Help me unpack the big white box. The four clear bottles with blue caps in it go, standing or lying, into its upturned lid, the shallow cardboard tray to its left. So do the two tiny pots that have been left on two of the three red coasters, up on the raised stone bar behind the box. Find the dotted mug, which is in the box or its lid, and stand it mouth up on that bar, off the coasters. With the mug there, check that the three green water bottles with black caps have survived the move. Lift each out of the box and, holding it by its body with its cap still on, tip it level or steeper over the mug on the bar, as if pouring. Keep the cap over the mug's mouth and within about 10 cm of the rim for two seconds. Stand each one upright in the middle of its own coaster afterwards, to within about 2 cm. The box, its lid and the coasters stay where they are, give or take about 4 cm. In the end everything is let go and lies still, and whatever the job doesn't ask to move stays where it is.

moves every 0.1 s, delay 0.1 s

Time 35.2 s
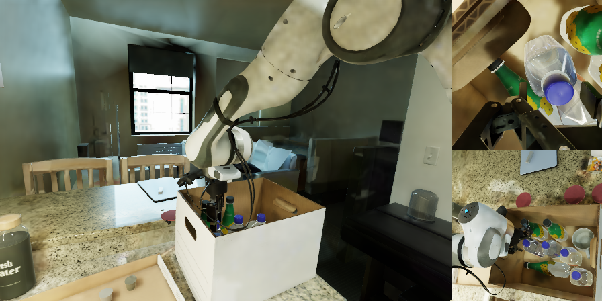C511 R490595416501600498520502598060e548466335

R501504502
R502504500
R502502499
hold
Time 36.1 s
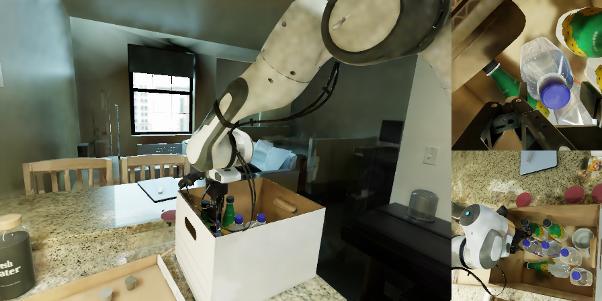C511 R490597417500600500520500598058e548467335

R500499499499500500460
R500499499500500499460
R500499499500500499464
R500499499500500499470
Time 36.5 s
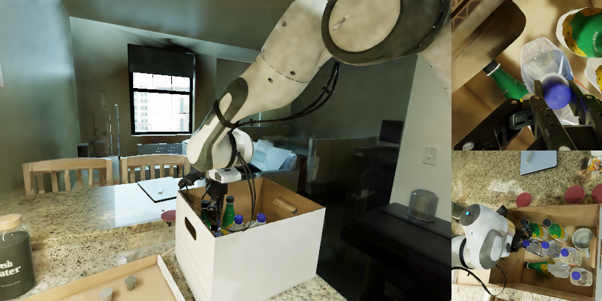C511 R490596417500600500520500598030e548467335

R500499499500500499470
R500499499500500499470
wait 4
R500494500
R501490500
R501476500
R501463501
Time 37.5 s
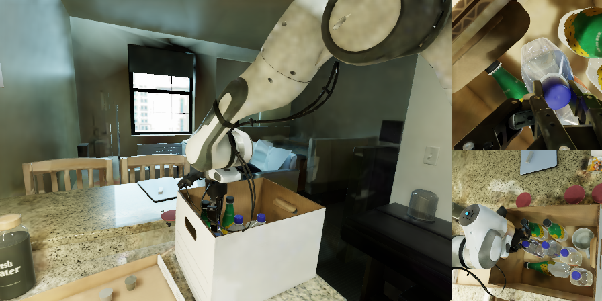C511 R490596416501600500519500598030e548466335

R502442502
R502427501
R503414500
R504407499
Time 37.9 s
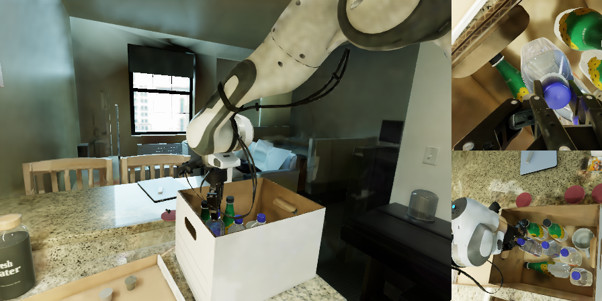C511 R490583416502600500518500598030e553462332

R505404498
R505404497
R505406497500501501490
R503408497
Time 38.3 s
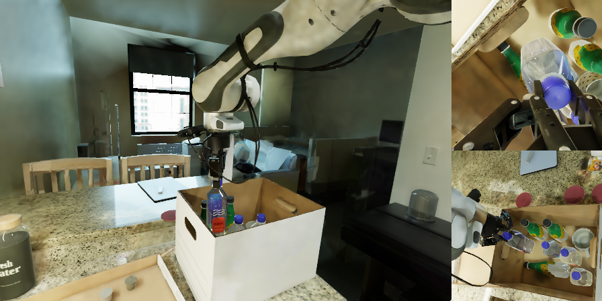C511 R491556415501600499518501598030e564454329

R496417494501499501490
R489425491
R475442483501496500490
R464455476501495500490
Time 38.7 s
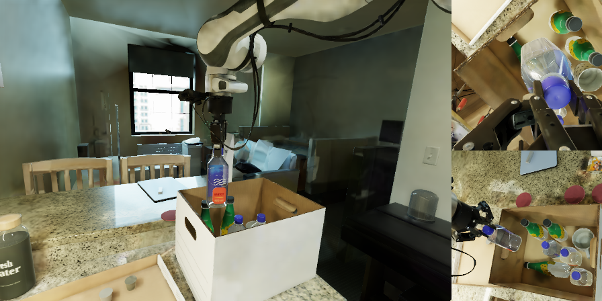C511 R490532412500600498517502599030e572450327

R449473468502492499490
R437485462502491499490
R429496459502490499490
R425503459502490499490
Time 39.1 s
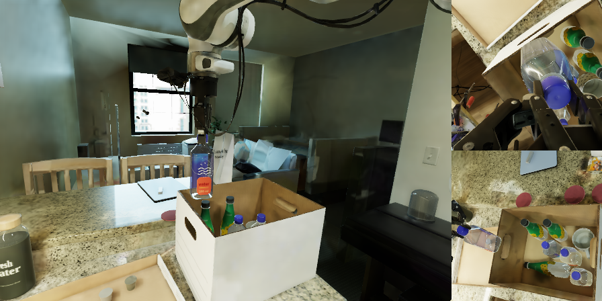C511 R477523400500600499508501600030e569451325

R427513462501491500490
R430521465500492500490
R438534471500494501490
R443544475500496501490e461525502
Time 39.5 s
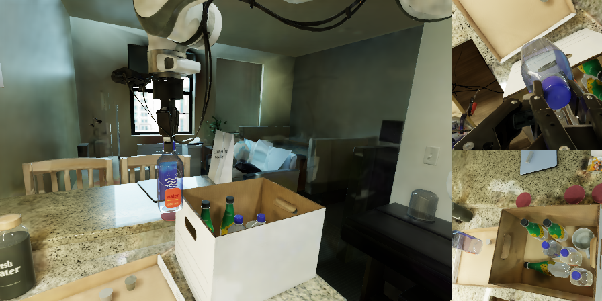C511 R459528386502600499497501600030e559455323

R449557480
R452566483
R456572487500501503490
R458576487500501504490
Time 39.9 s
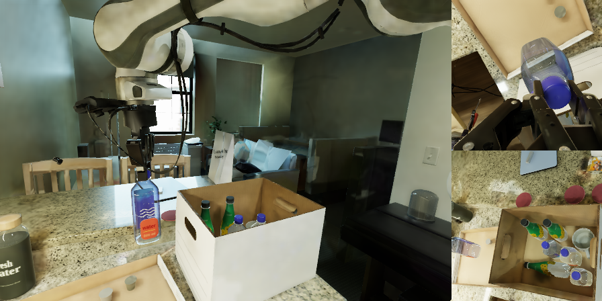C511 R446545377504600500492500600030e549462322

R460578486500501504490
R461577485500502504490
R464572486499502504490
R467567488499502504490
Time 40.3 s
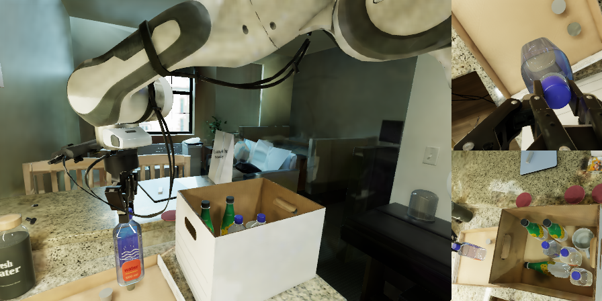C511 R437569371504600500492500600030e540470321

R470556492500502504490
R473547496500502504490
R477535500500502504490
R480527502500502504490e485522497
